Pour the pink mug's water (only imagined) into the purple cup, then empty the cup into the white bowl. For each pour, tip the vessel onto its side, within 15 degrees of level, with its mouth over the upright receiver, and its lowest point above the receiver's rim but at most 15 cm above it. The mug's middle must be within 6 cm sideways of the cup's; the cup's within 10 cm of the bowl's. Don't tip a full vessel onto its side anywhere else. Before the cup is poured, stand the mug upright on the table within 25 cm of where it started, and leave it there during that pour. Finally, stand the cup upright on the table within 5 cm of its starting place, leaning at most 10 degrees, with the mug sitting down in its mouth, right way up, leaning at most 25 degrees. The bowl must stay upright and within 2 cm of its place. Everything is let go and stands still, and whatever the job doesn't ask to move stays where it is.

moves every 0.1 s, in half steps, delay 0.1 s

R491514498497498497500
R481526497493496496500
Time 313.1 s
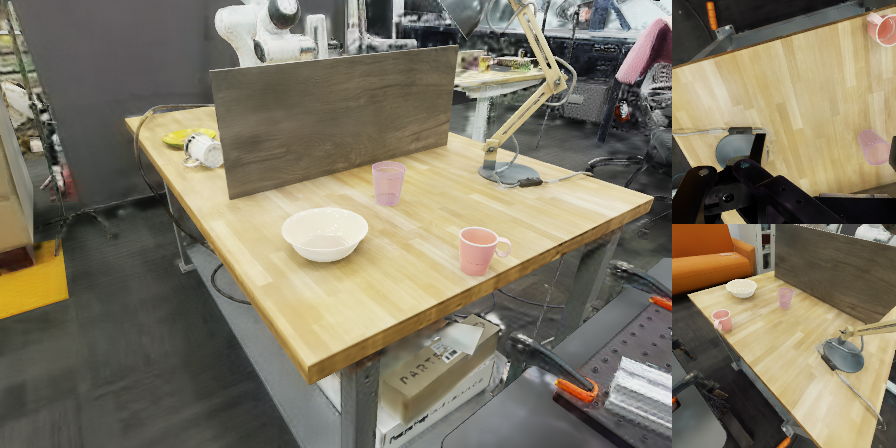C529 R606506424487599509405490470087e634432299

R465548492487494491500
R450564490483492488500
R444574491480490486500
R440578492478492485500
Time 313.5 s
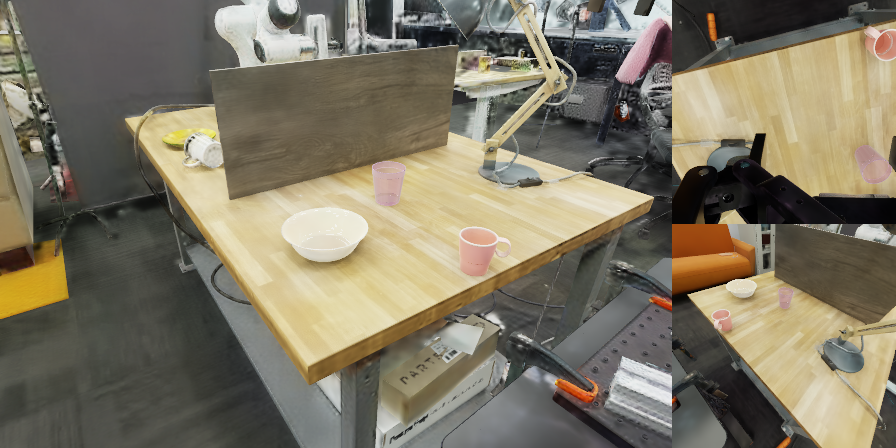C529 R601514422492600501406492466087e632430304

R439580495478492485500
R437580495478492485500
R451558500484494487500
R447556503485496489500
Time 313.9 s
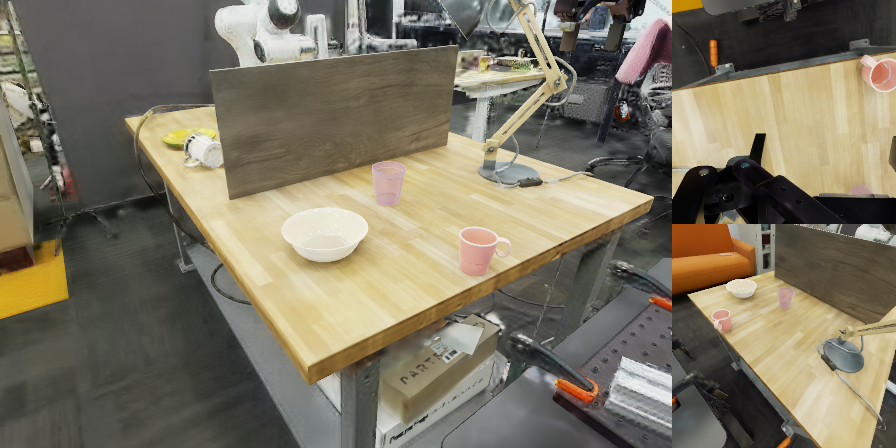C529 R594526419500599489408496461087e627427314

R445556504483496490500
R437562504481494488500
R446550505485496491500
R444556506483496490500
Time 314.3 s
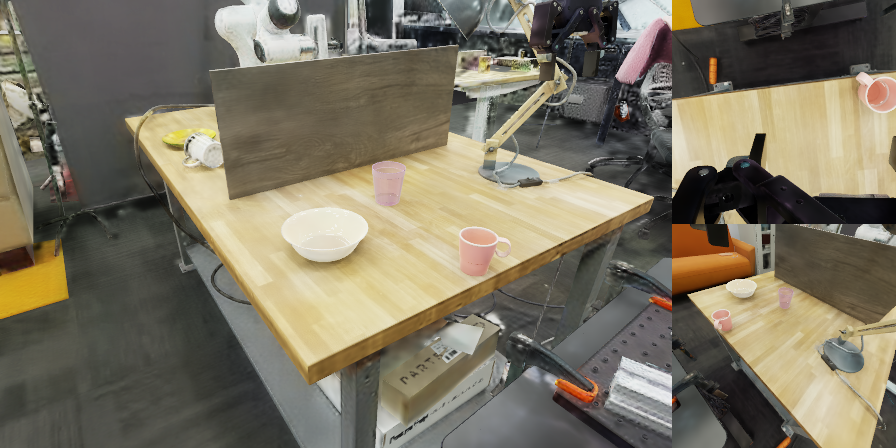C529 R587535417507598481410498457087e622426324

R441560504483496488500
R435566504480494486500
R444554506483496490500
R441558504483496490500
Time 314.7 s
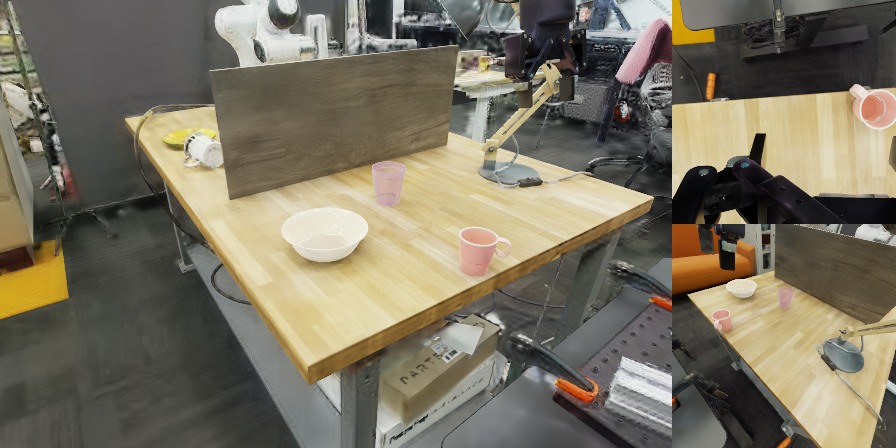C529 R582543416513596475411499454087e616425333

R441560504481496488500
R434566500478496487500
R445552502483498488500
R442556500480496486500
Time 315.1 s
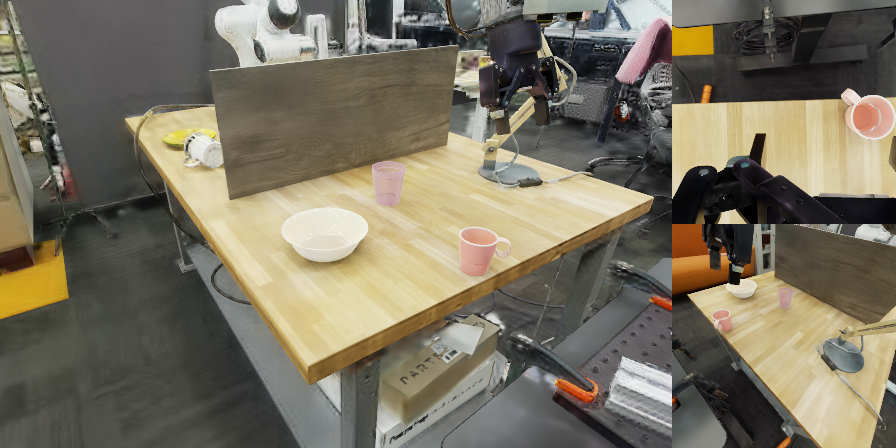C529 R575553415519593468413500450087e607427344

R441558496478496487500
R435564494476496485500
R446550497481498488500
R444554498480496486500
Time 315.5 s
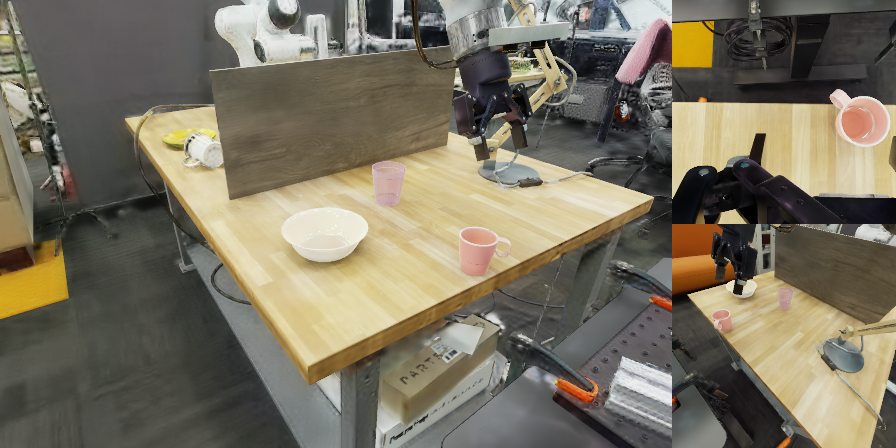C529 R567564413527588460416501445087e597432355

R441556496478496485500
R435562494475496484500
R443552496480498486500
R444552498480498486500
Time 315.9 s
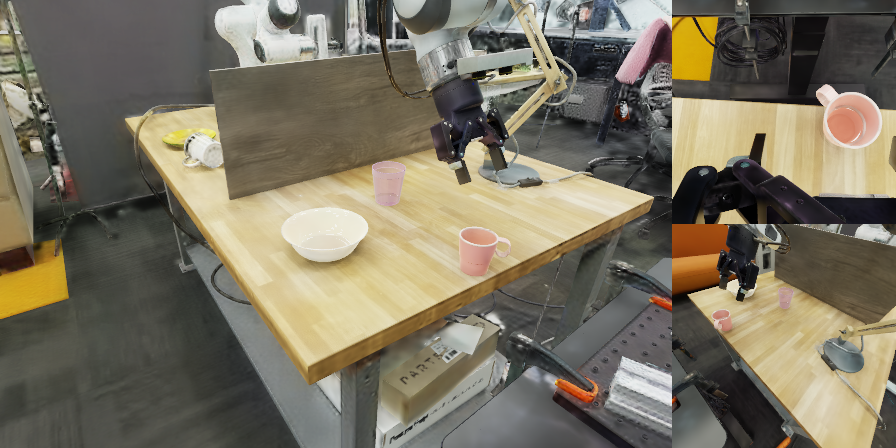C529 R561571412533583455418501442087e589438363

R448546499483498488500
R450540498483498488500
R454534497485500489500
R458528498487500491500
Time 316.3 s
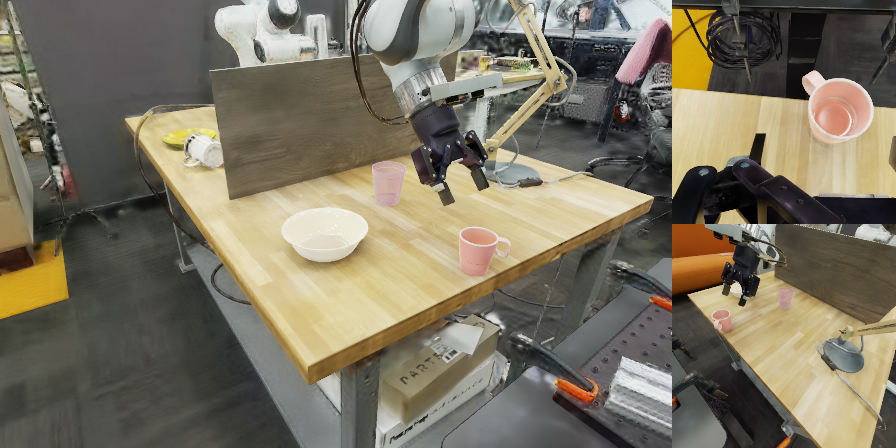C529 R555580411540577450421500439087e580447371

R465520499490502492500
R469514500490502494500
R473508499492504494500
R473506499492504494500
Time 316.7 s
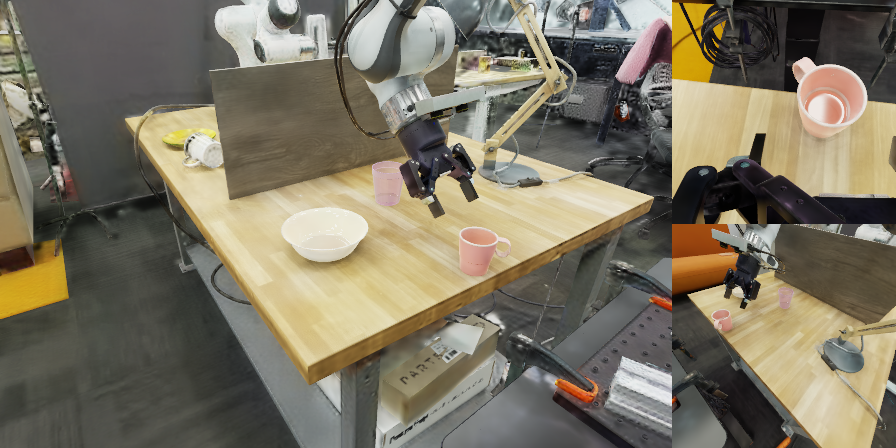C529 R553584411542574448422500437087e577452374

R474506496492504494500
R474508496492504494500
R476506496493504496500
R479502497495504495500
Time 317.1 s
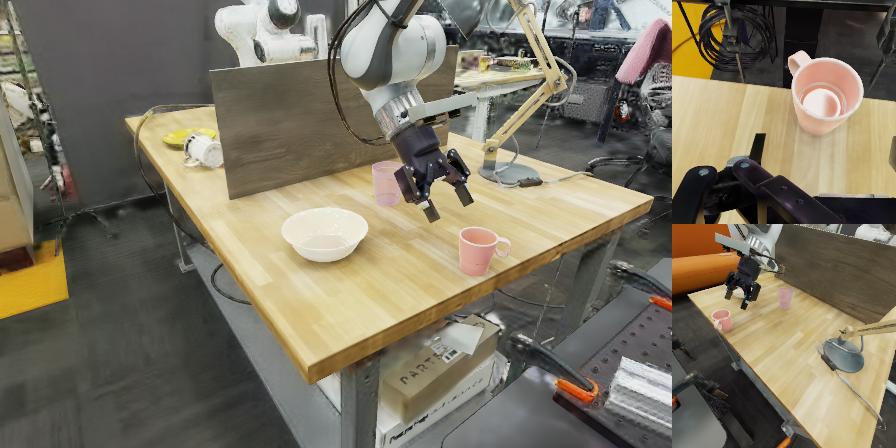C529 R551586410544572446423500437087e574455376

R483496498497504497500
R485492498497504497500
R485490498497504497500
R487488497497504497500
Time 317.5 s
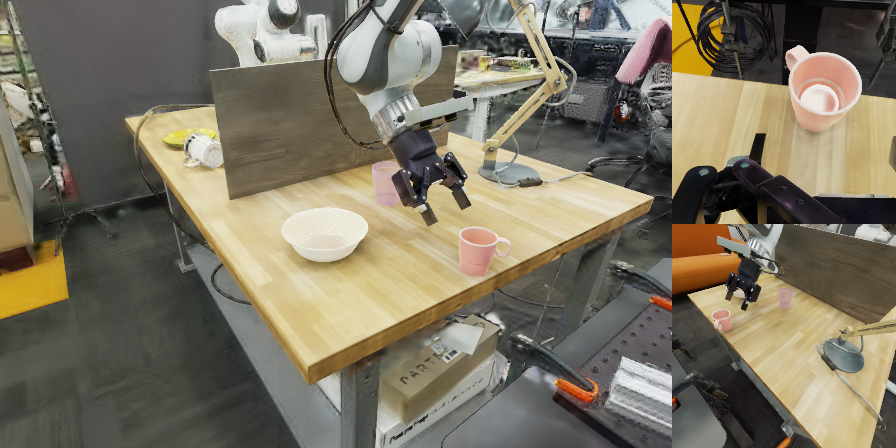C529 R550587410544572446423500436087e574456377

R487492499
R492496500
R496500499
hold
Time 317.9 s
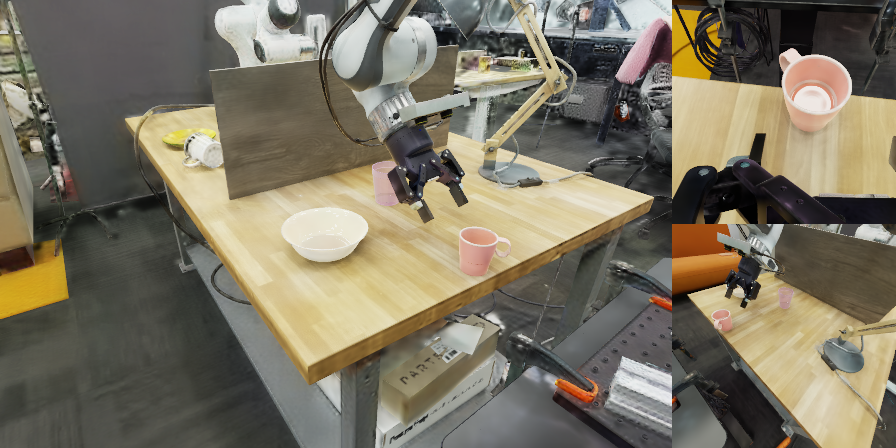C529 R549586410544570445422500438087e573457377

hold
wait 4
R512508489
R523520478
R540538461
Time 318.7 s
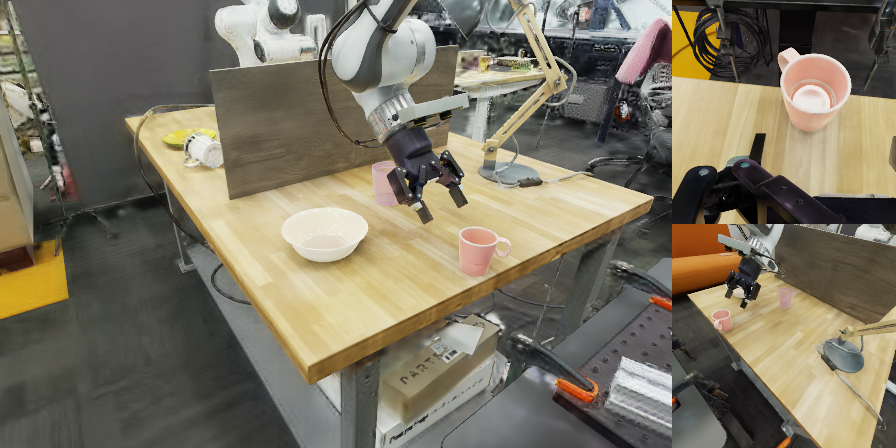C529 R549586410545570444422500438087e573457377

R551554448
R551562448
R547558451
R536544464505500505500
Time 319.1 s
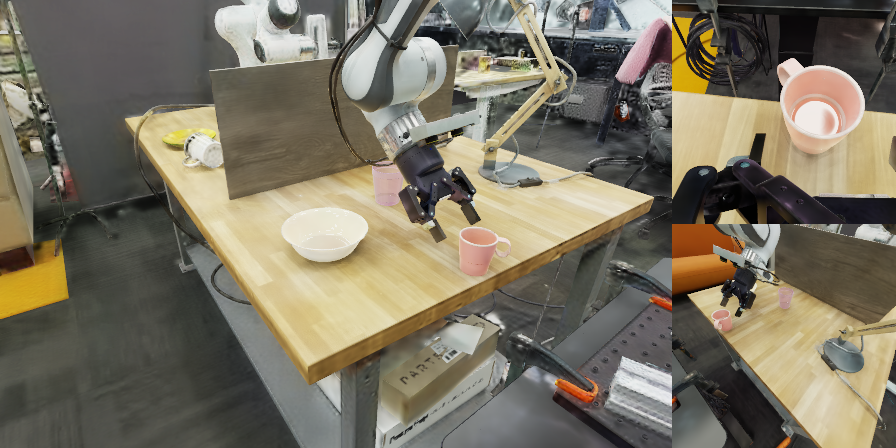C529 R555594403546568443422500438087e573457377

R526534473505500505500
R517520485505500505500
R512512491505500505500
R507506496505500505500
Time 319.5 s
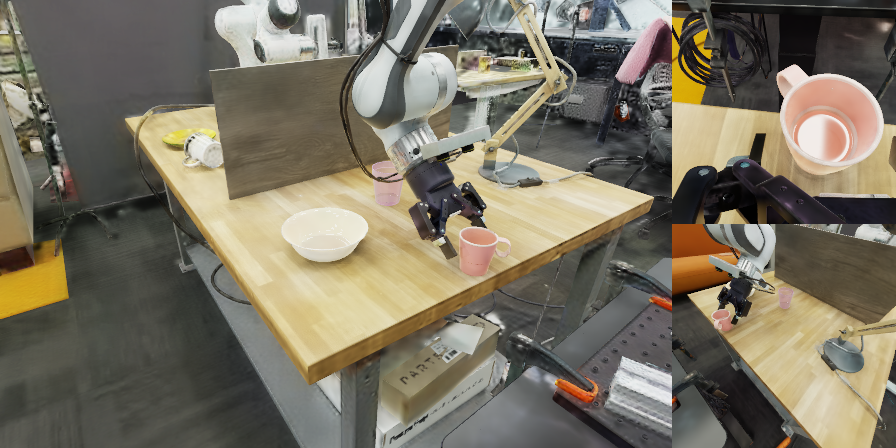C529 R558597400545569443422501438087e573457377

R507504496503500505500
R507504496503500505460
R507506496503500505460
R507500496503500503460
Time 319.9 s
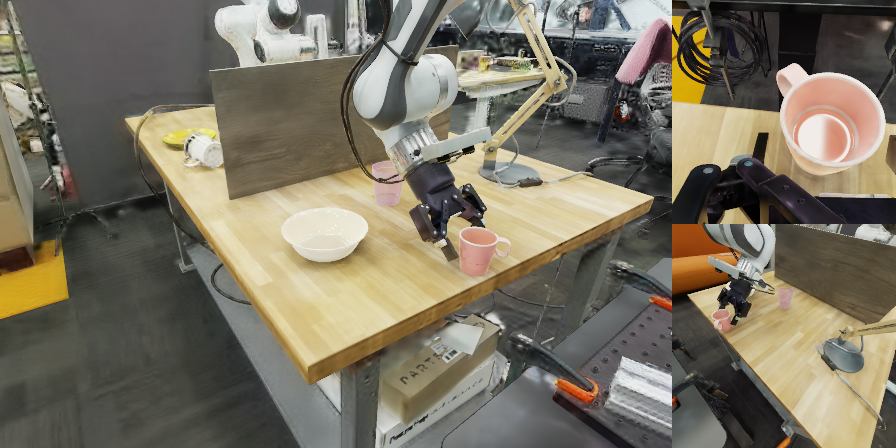C529 R558598400545569443422501438079e573457377

R507492496503500503460
R504478499503504503460
R504468499503508503460
R503454503503520503460
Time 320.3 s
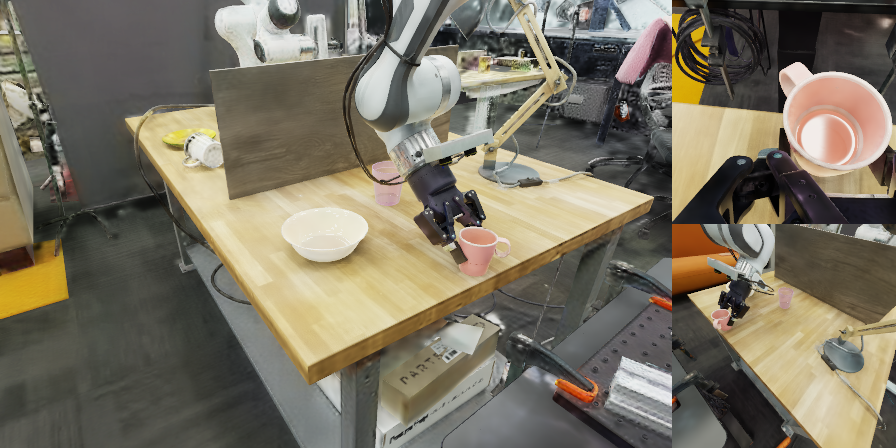C529 R558598399544570444421500439055e574456377

R506444507500530502460
R507446511500540500490
R508450515498548500490
R506458515498552499490
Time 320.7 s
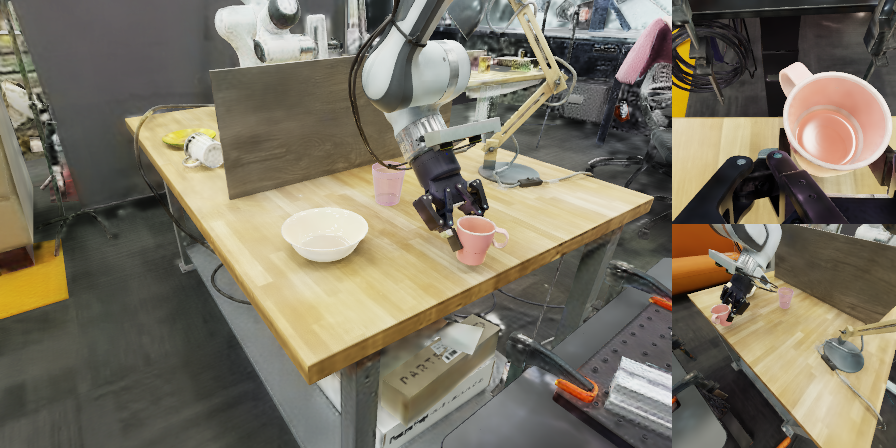C529 R557593402532572438411500454055e578453377

R504462516498552499490
R504464516498552499490
R500466516498552499490
R500464515495554497490
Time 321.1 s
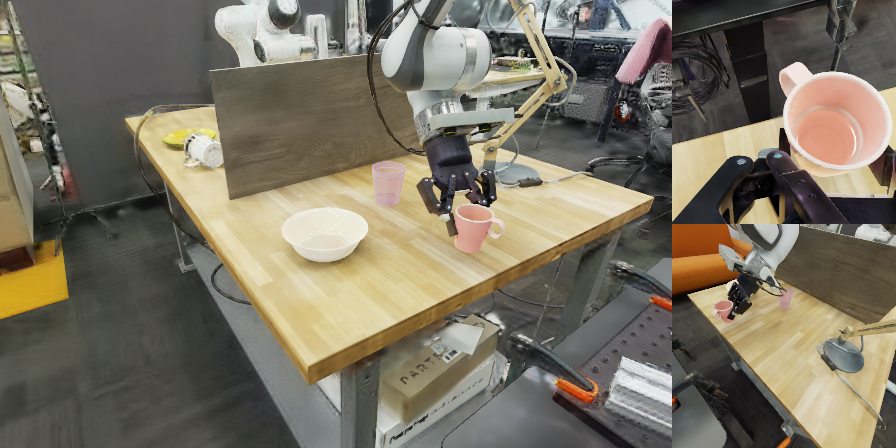C529 R556590405516572432403499476055e582452378

R500464515495554497490
R501464514496554499490
R501464514498554499490
R501464514498554499490
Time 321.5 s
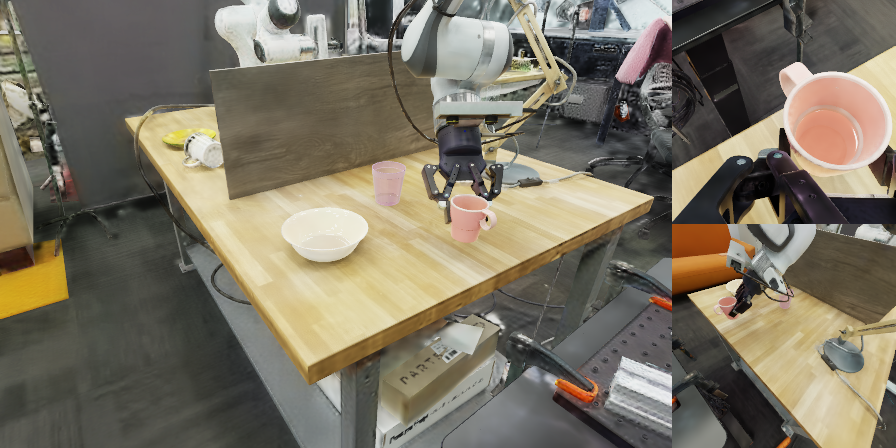C529 R555587409497571430400499504055e586450379

R500464515498552499490
R499468519500552500490
R498472525502554500490
R498476533501554498490
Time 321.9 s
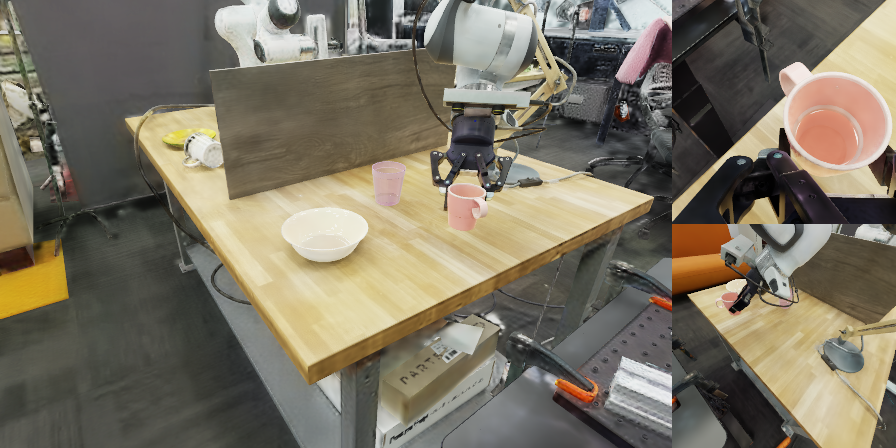C529 R554583412478570432405500531055e591448378

R498478540501554498490
R495480547501554498490
R494482551501554498490
R495482553501554498490
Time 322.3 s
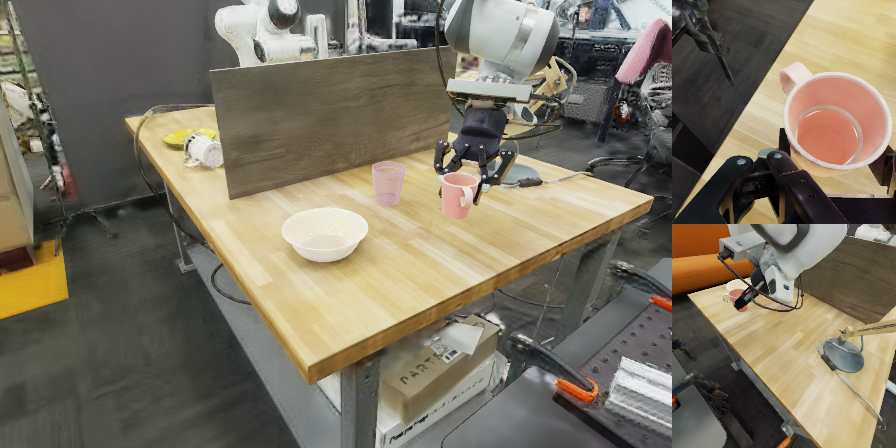C529 R552581419460570441417500556055e594446378

R495482553500554498490
R497482552500554500490
R497482552500554500490
R497482552501554498490
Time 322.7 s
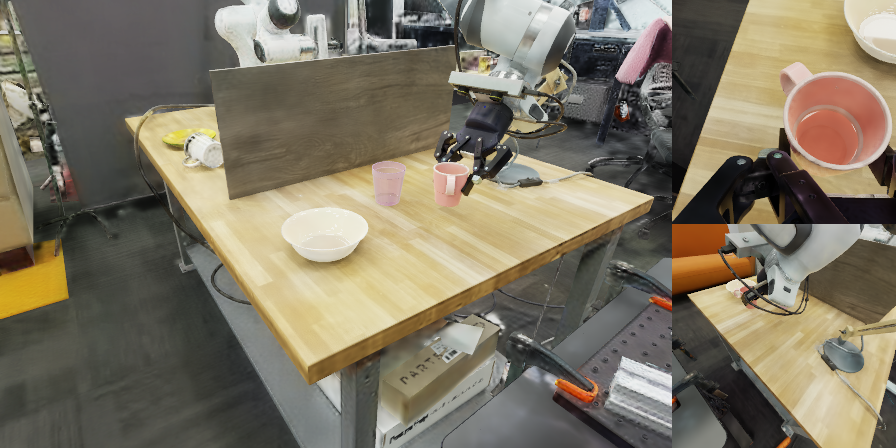C529 R550579428445570454436500577055e596444377

R496482550500554498490
R496480550500554498490
R498480550500554498490
R498480550500554498490
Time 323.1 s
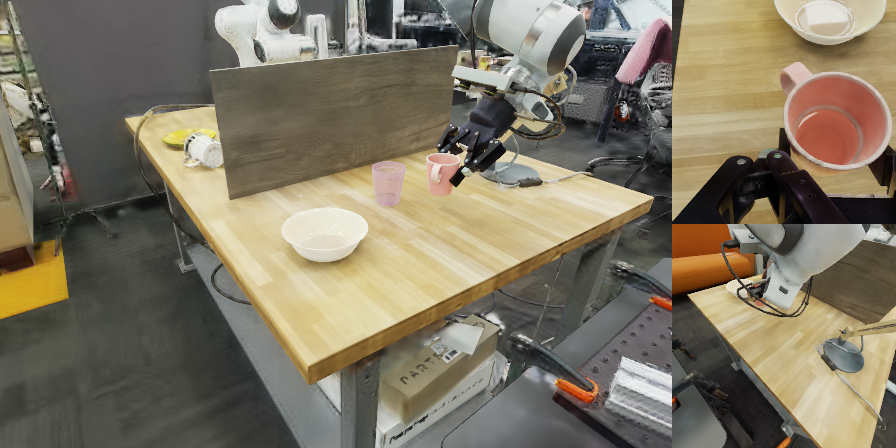C529 R548578439434570473463500593055e598443375

R498480550500554498490
R498480548500552498490
R494482543500548498490
R493484531500538498490
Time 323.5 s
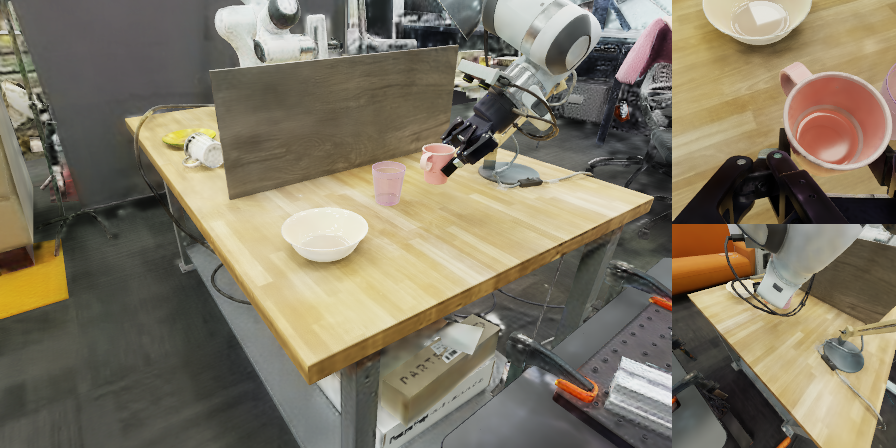C529 R548576448429570492489500599055e598441374

R493486522500530498490
R494488518501526498490
R494488516501524498490
R495490514501520498490
